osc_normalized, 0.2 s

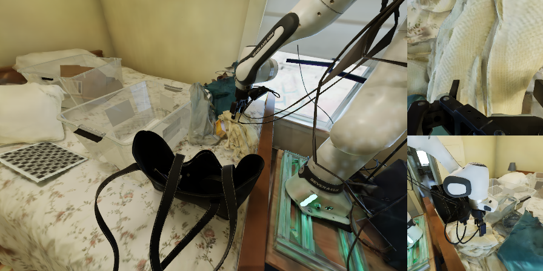R 385 -272 174, -1 0 -100, 25 97 -1, 88. Camera 256 481 603, 31 -72 -62, -89 -44 6

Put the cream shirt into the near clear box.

[-0.001, -0.001, -0.055, 0.000, 0.000, 0.000, -1.00]
